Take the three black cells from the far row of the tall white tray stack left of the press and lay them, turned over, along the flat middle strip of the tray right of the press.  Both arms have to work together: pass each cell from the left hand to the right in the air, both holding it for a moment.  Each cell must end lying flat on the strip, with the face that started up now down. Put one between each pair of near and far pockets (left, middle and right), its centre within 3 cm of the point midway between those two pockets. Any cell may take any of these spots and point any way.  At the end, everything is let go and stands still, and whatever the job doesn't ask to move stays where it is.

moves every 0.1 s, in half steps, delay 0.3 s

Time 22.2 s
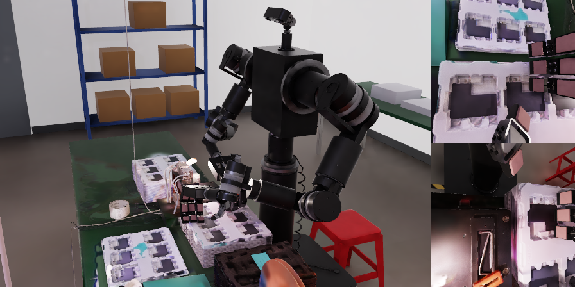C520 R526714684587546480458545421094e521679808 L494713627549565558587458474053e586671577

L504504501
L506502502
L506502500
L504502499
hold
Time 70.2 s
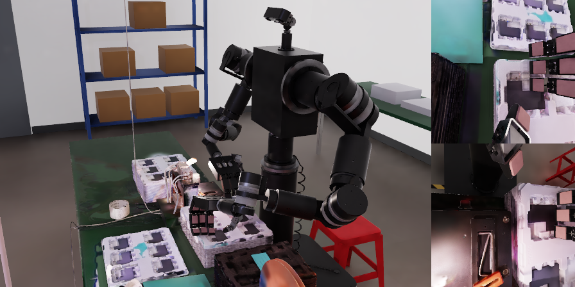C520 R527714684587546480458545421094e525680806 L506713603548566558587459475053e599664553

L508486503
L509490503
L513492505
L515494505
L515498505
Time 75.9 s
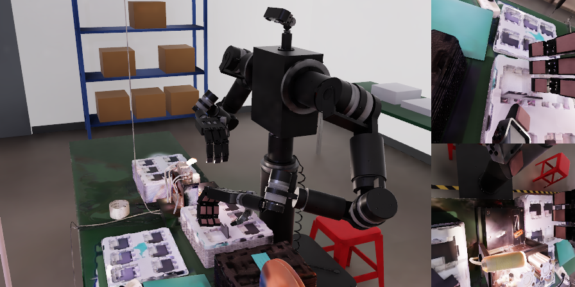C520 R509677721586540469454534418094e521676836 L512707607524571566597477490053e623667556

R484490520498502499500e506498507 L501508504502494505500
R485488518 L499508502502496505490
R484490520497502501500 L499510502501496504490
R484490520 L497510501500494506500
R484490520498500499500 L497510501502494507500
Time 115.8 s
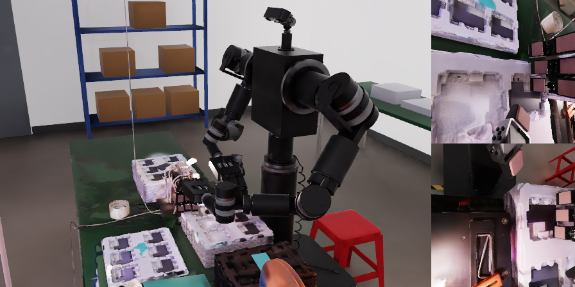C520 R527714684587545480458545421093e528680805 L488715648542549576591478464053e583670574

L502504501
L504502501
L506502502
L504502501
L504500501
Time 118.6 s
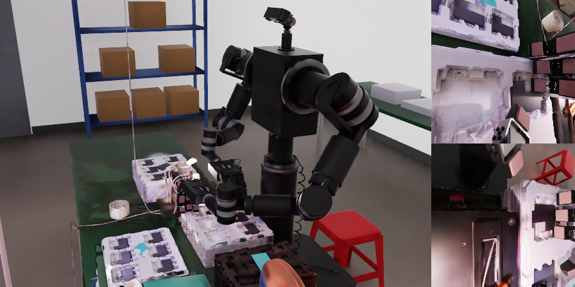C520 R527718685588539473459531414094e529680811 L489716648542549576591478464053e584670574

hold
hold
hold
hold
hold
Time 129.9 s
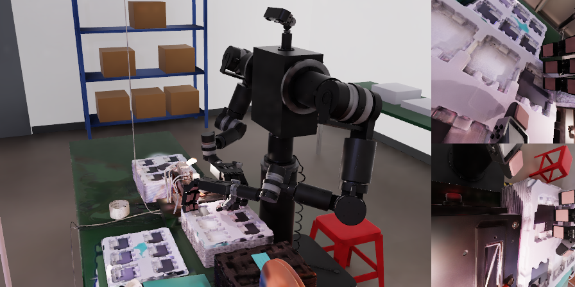C520 R527721686585541469458520411094e533681812 L497715649496563578597484518080e622679589

L498502499
L498504499
hold
L500502500
L500504500
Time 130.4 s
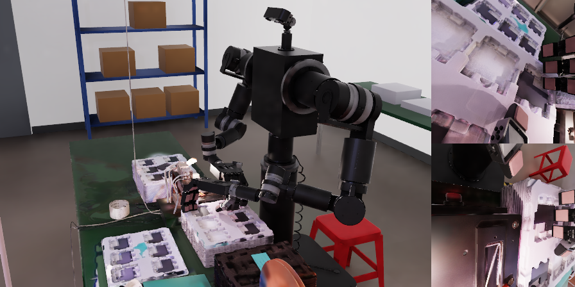C520 R527721686585541468458520411093e533681812 L497715649496562578597484518080e621679588

hold
hold
hold
hold
L502500501
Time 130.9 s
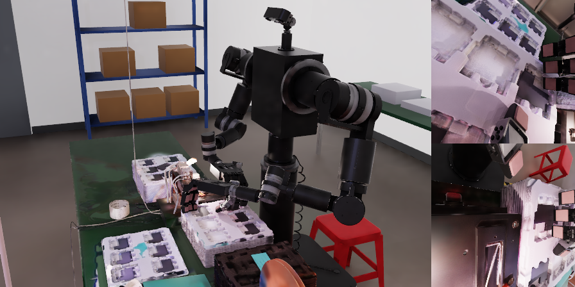C520 R527721686585541468458520412093e533681812 L496716649496562578597485518080e621679587

L504500501
L504500501
L504500501
L506500502
L506500502
L504500501
L504500501
L503500503
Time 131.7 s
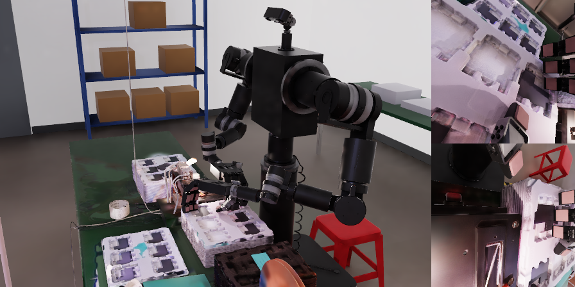C520 R527721686585541468458520411094e533681812 L497716649495563578597485518080e622679587

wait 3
L498500499
L494498498
L492488497
L492478497503498499500
L496472499507498494500
L498468499509500493500
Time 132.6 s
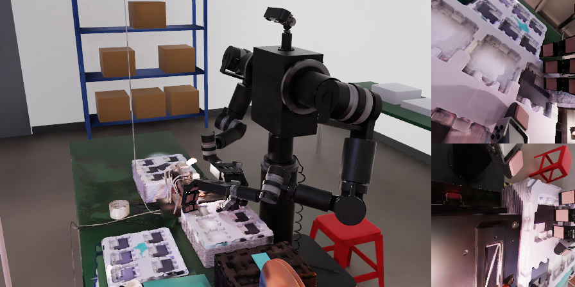C520 R527721686585541468458520411094e533681812 L497716649496563578597484518080e621679587

L489474490503518492496
L483482483495536490500
L472484477493542489489
L470488478493544489488
L467492486493540489491
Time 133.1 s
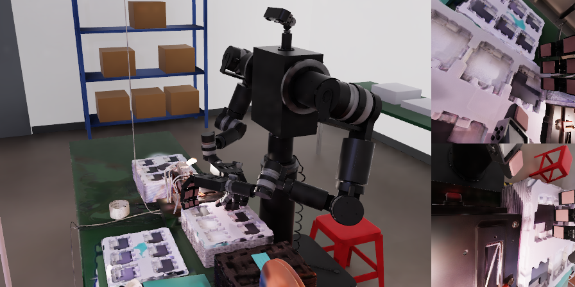C520 R527721686585541468458520412094e533681812 L496709648508559580597476507076e614678585

L468500499495536490489
L476502508496524494500
L483502511495512496500
L493502506496506499500
hold
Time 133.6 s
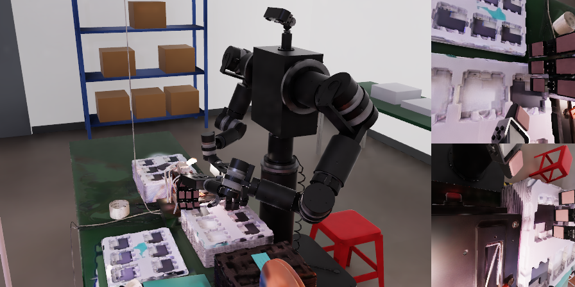C520 R527721686585541468458520412094e533681812 L489709646543560567590465473053e584668567

hold
hold
L499508502
L501512503502500501500
L504512501
L504510501502500501500
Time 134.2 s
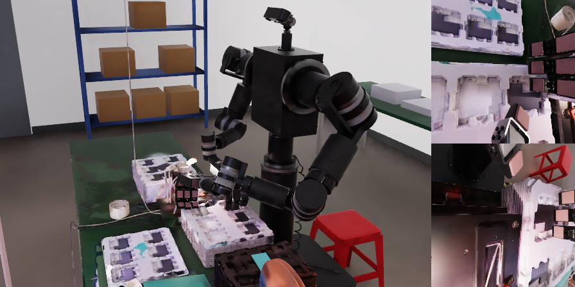C520 R527721686585541468458520412094e533681812 L488709647547561564588464470053e579666568

L502510501504500501500
L502510501
L502504501
L502504501
L500506500
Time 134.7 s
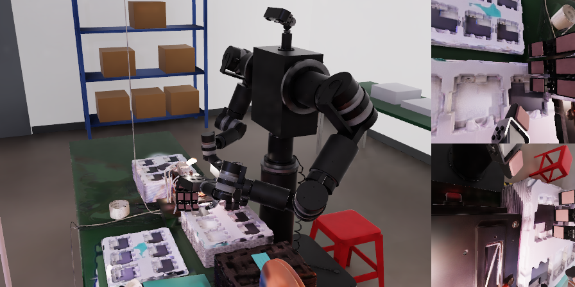C520 R527721686585541468458520412094e533681812 L488712647546560565589465469053e580667569

L500506500
L502506501
L502506501
L499506502
L499506502
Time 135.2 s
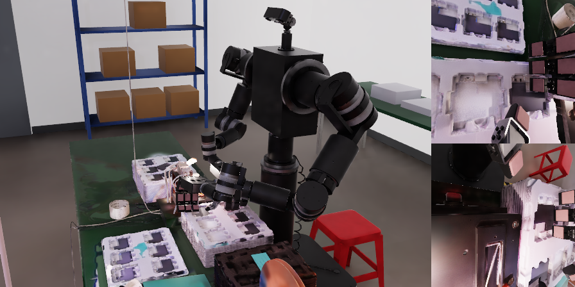C520 R527721686585541468458520412094e533681812 L488713647546560566589465469053e580667569

L502504501
L502504501
L502506501
L502506501
L504504501
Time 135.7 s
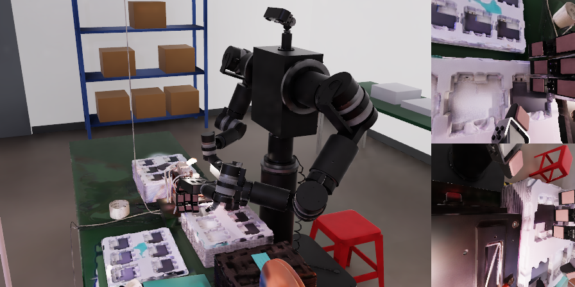C520 R527721686585541468458520412094e533681812 L488714647546560566589465469053e581667570

L506502502
L506502502
L504502501
L504502501
hold
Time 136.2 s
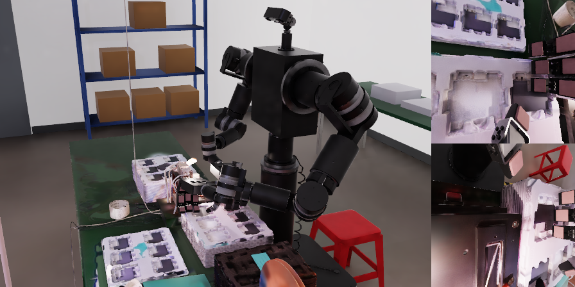C520 R527721686585541468458520412094e533681812 L489715647546560566589466469053e581668570

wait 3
L504494499
L504488499
L504486501
L503484503
L504484501
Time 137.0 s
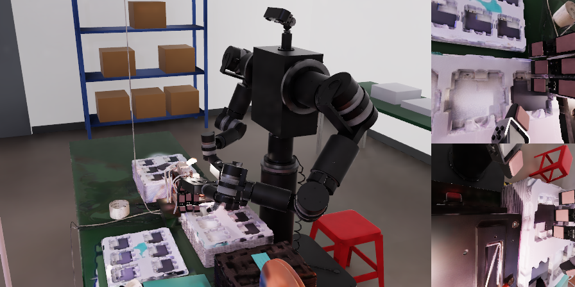C520 R527721686585541468458520412094e533681812 L489714647546560566589466470053e582668570

L506484502
L508486503
L509488503
L511492504
L515496505
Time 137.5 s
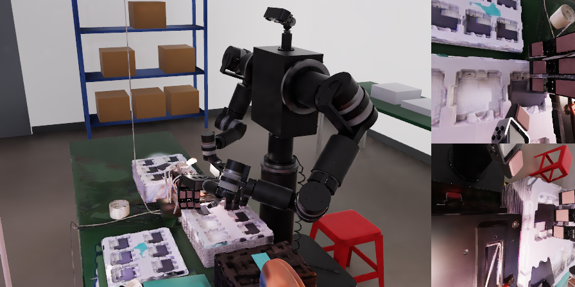C520 R527721686585541468458520412094e533681812 L490710648546560566589466470053e582667568

L517498506
L515498505
L513498505
L511500504
L508500503
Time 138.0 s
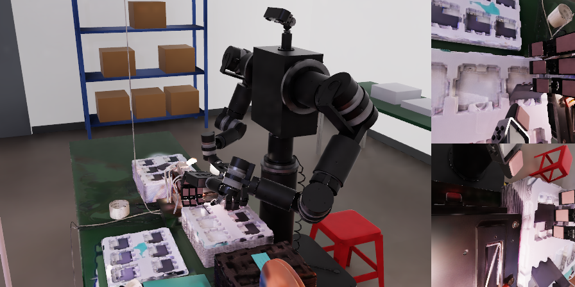C520 R527721686585541468458520412094e533681812 L494708649546560566589465469053e584668567

L504500501
hold
hold
hold
hold
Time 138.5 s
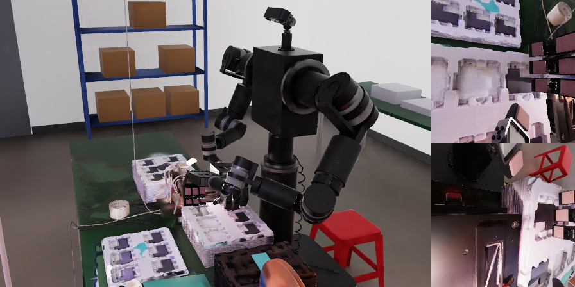C520 R527721686585541468458520412094e533681812 L496708650546560566589465469053e587668567

L498500487501500503506
L497500473502500505506
L491502471501500509519
L487502476500500513518
L484506486500498513500
L484512492500500513500
L486514503498500510477
L487516512500500506477
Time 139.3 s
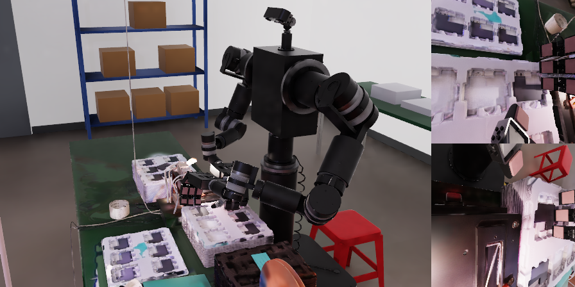C520 R527721686585541468458520412094e533681812 L493708644540563566591474469077e589668565

L491516518
L492514523
L495506513
hold
hold
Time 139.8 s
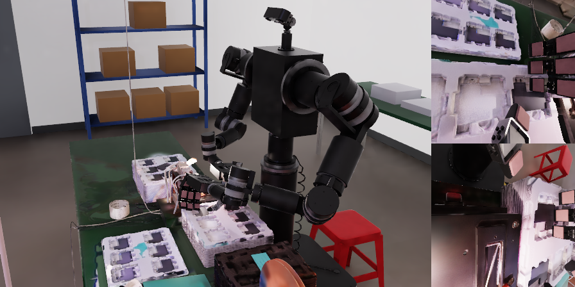C520 R527721686585541468458520412094e533681812 L490712646536566565593480469053e588670568

hold
L498504499
L500508500
L502508501
L502506501
L501506503
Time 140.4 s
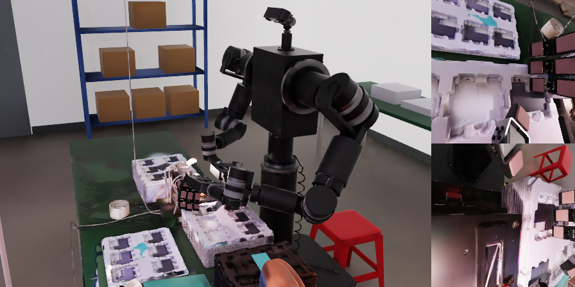C520 R527721686585541468458520412094e533681812 L489713647536567565593480469053e588670569

L501506503
L502506501
L502504501
L502504501
L502506501
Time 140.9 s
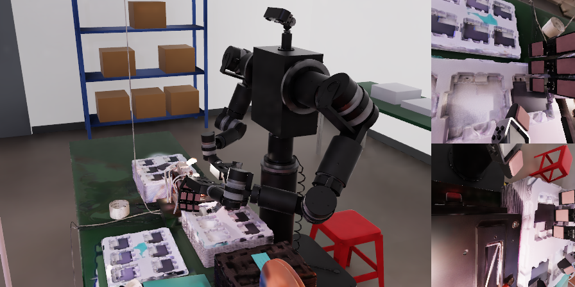C520 R527721686585541468458520412094e533681812 L489715647536567565593480469053e588670570

L501504503
L503502503
L505502504
L503502503
L503502503
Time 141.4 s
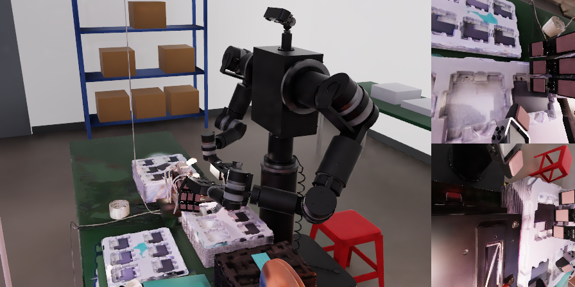C520 R527721686585541468458520412094e533681812 L489716647536567565593480469053e588670570

L504502506
L502500505
hold
hold
hold
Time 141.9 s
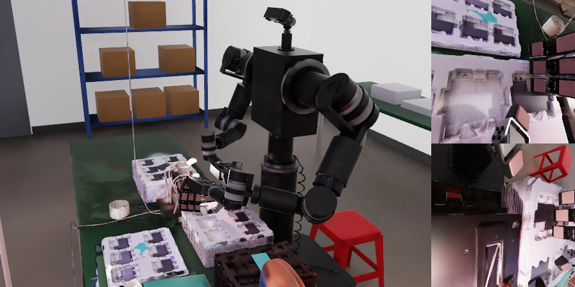C520 R527721686585541468458520412094e533681812 L490716648536567565593480469053e588671571

hold
L502494501503500492500
L502488501505500485500
L500486500506500483500
L499486502506500483500
L501486503505500485500
L502486501505500487500
L504488501504502489500
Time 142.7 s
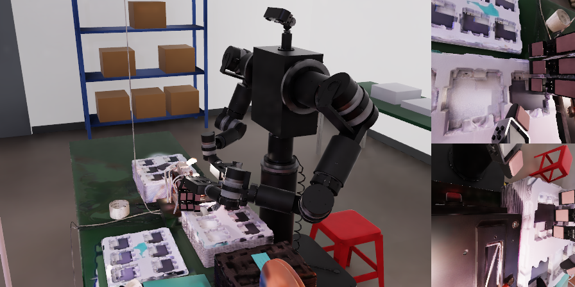C520 R527721686585541468458520412094e533681812 L490714648542560568591471469053e585669570

L505490504503502491500
L505494504
L503498503
L504500501
L504502501
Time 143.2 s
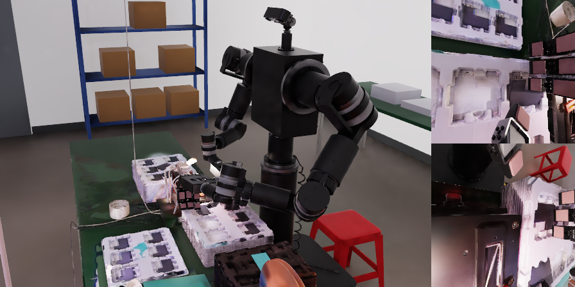C520 R528721686586541469458520411093e533681812 L490710648548553570587464467053e581667569

L503500503
L504500501
L504500501
L503500503
L503500503
L504502501
L504502501
L504500501
L504500501
L504498501
L506494502
L506492502
L504492501
L502496501
hold
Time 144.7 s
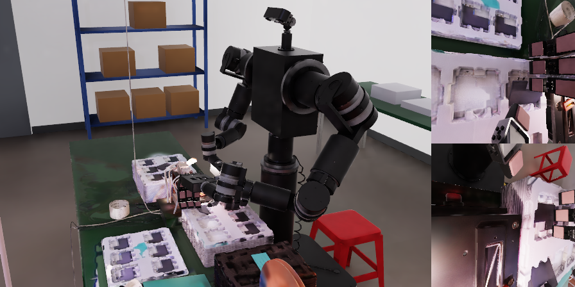C520 R528721686586541469458520411093e533681812 L491709649549552570587463467053e581667569

hold
hold
hold
L497506497498500510500
L491510495498500518500
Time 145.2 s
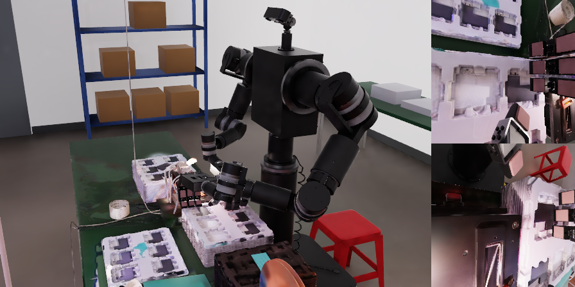C520 R528721686586541469458520411093e533681812 L491708649549552570587463467053e581667568

L494510498500498513500
L498512499500498511500
L501512498500500511500
L501512498500500506500
L498510499500500506500
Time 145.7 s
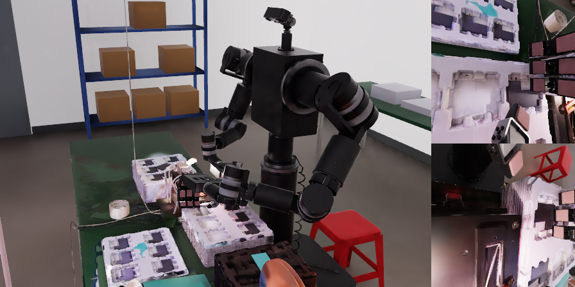C520 R528721686586541469458520411094e533681812 L490710648543558569590472468053e584669569

L498508499500500506500
L500506500501500504500
L502506501
L502508501
L501506503499500502500
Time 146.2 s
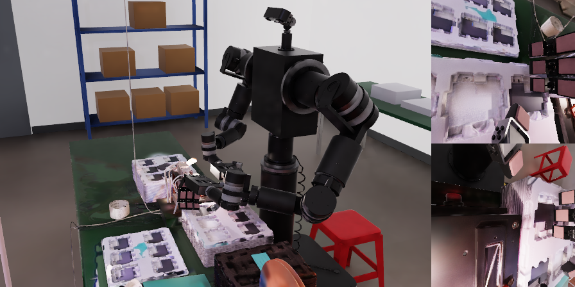C520 R528721686586541469458520411094e533681812 L489713647538561569592479468053e587670570

L501506503
L500506500
L500504500
L502504501
L502506501
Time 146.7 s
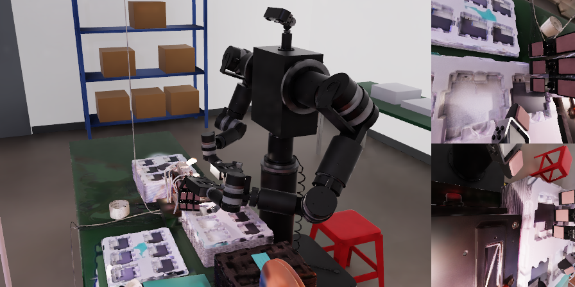C520 R528721686586541469458520411094e533681812 L489715648537562569593480468053e588671571

hold
hold
L501504503
L503504503
L504504501
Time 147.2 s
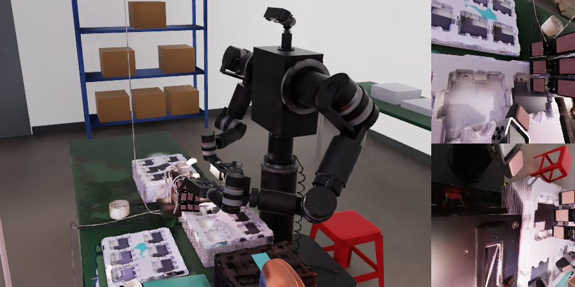C520 R528721686586541469458520411094e533681812 L489716648537562569593480468053e588671571

L504502501
L504502501
L504502501
hold
hold
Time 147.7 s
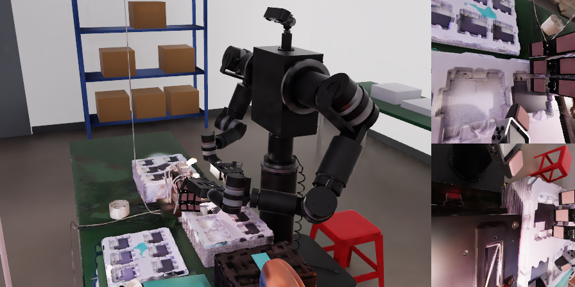C520 R528721686586541469458520411094e533681812 L490716648537562569593481468053e588671571

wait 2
L502494501502500494500
L502488501504500489500
L500486500505500487500
L498486499505500485500
L500486500505502487500
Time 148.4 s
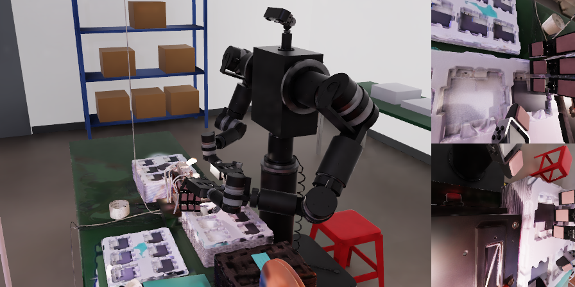C520 R528721686586541469458520411094e533681812 L490715648539560570592478468053e588671571

L501486503504502489500
L503488503503500491500
L508490503503500492500
L506496502
L504500501
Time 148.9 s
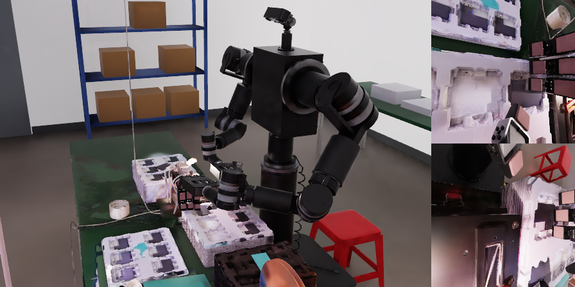C520 R528721686586541469458520411094e533681812 L490711648546552572589469466053e583668570

L504500501
L503500503
L503502503
L504502501
L504500501
L504500501
L504502501
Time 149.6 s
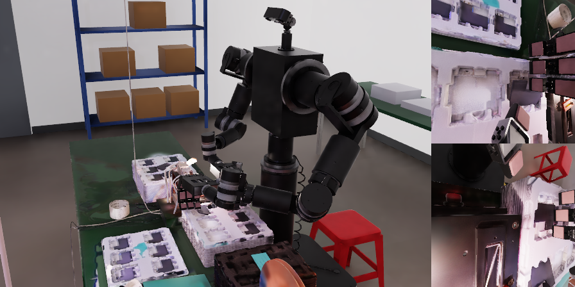C520 R528721686586541469458520411094e533681812 L490710648547550573588467466053e583668569

hold
hold
hold
hold
hold
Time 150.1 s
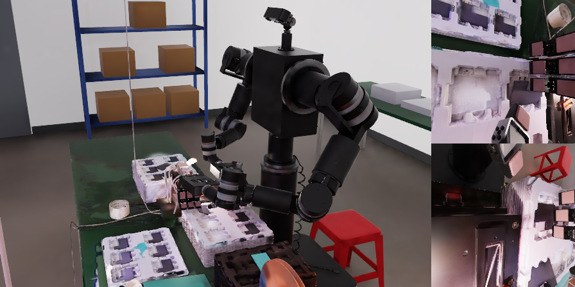C520 R528721686586541469458520411094e533681812 L491710648547550573588467466053e583668569

L506496500
L509492499
L506498500
L502502501
hold
hold
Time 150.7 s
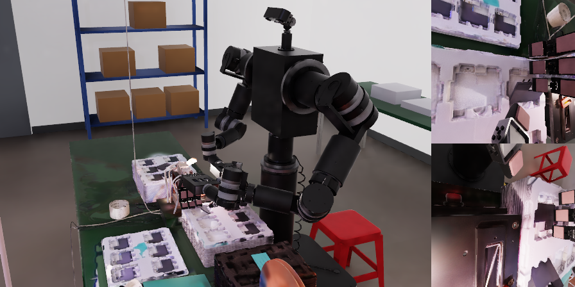C520 R528721686586541469458520411094e533681812 L492709648547550573588467466053e584668569

L513500500
L525498503
L523498502
L515498501
L508500501
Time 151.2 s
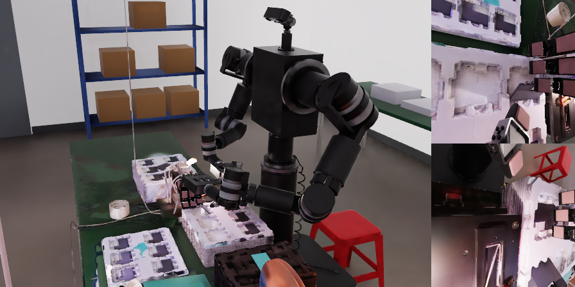C520 R528721686586541469458520411094e533681812 L494709648547550573588467466053e585668568

hold
hold
hold
L504496499
L510494502
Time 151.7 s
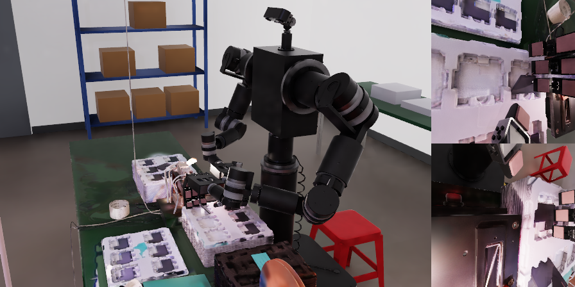C520 R528721686586541469458520411094e533681812 L497709649548550573588466466053e588669567

L514496503
L516496502
L508498501
hold
hold
hold
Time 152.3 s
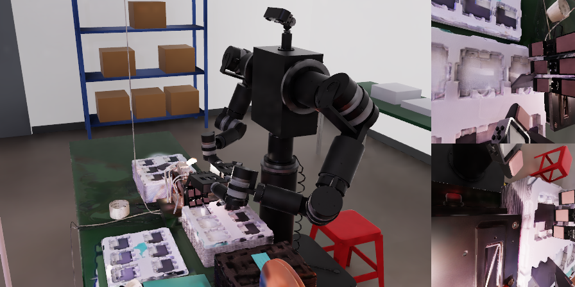C520 R528721686586541469458520411094e533681812 L500708649548550573588466465053e591670566

L508498503
L515496505
L517496506
L517498506
L515500505
L511500504
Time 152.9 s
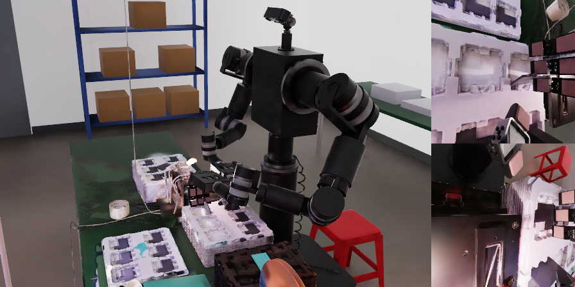C520 R528721686586541469458520411094e533681812 L502707650548550573588466466053e592670566

L508500503
L506500502
hold
hold
hold
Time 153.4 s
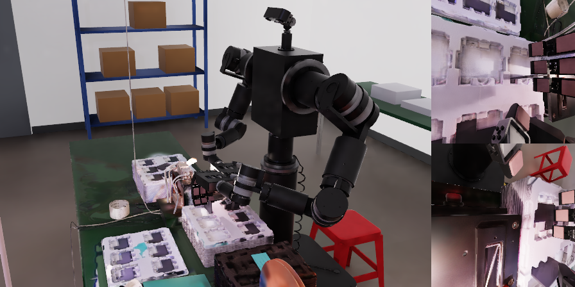C520 R528721686586541469458520411094e533681812 L505707651548550573588466466053e595670566

hold
L499502502
L499504504
L498502506
L497500509
L496498511
L496498511
L495490507
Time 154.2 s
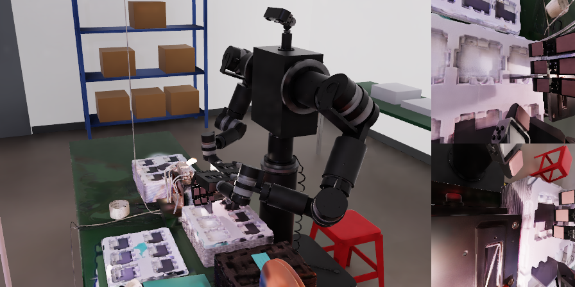C520 R528721686586541469458520411094e533681812 L505708652548550573588466466053e595671566

L497480503
L490484498499500504500
L483492494498500506500
L478498490497500508500
L474502489497500508500
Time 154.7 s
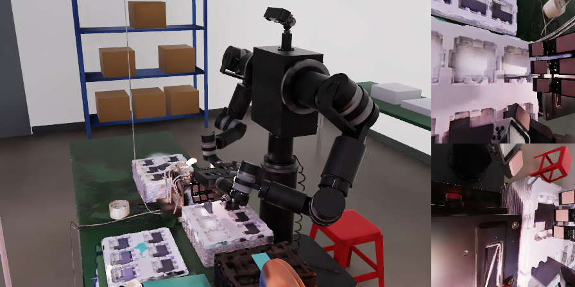C520 R528721686586541469458520411094e533681812 L504705654547550573588467466053e593671567

L487500495
hold
hold
hold
R500488500
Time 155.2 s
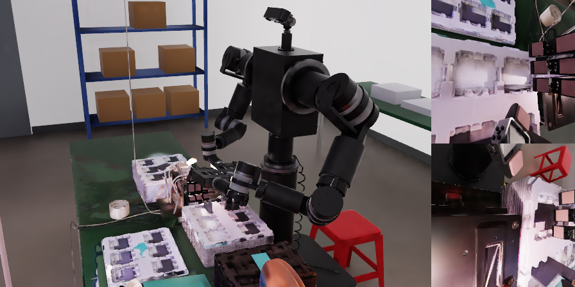C520 R528721686586541469458520411094e533681812 L499705652545553572589470466053e591670567

R502476501
R504486501
R504486506 L497500501501496504500
R505478510 L497502503502492507500
R507476511 L499502504502490505500
R507476511 L499502504502490505500
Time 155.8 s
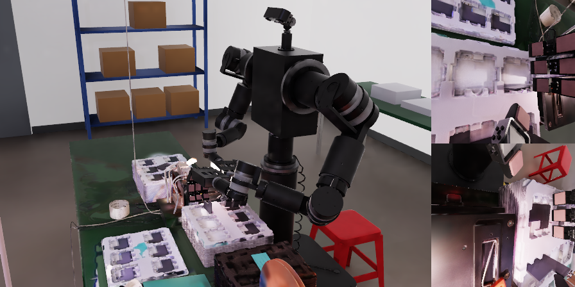C520 R528718686585542468458520412093e533681813 L499704652544554572590471467053e592670567

R506476513 L499502504502492505500
R507476511 L499502504502492505500
R505482508 L499502502501494504500
R500482511 L501504503501494503495
R497478514 L497504503502490505495
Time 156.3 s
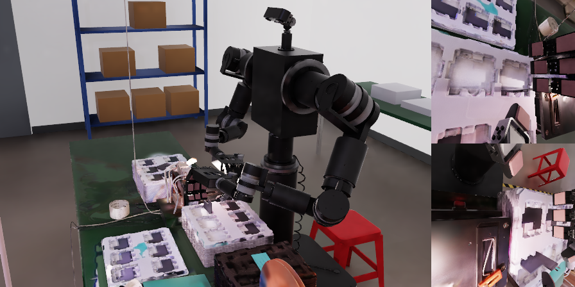C520 R529711689585542468458520412093e534681817 L498705653534555577594477474053e598673569

R497478514 L499506504502490505500
R499478515 L499506504502492505500
R498478516 L497504503502492505500
R498478516 L499504504502490505500
R498484510498502499500 L501504504501492504500
